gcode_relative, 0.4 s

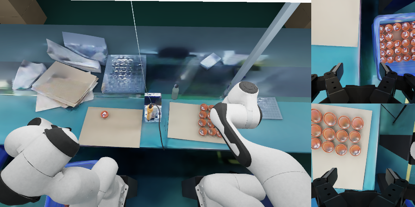R 325 -306 304, -2 2 -100, -100 0 2, 85. L 254 615 99, -1 1 -100, -100 -1 1, 66. Camera -13 33 1141, 47 1 -88, 1 -100 0

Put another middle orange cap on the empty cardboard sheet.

T2 G91 G1 X-36.4 Y23.2 Z-20.0 A0.0 B0.0 C5.4 S65.5
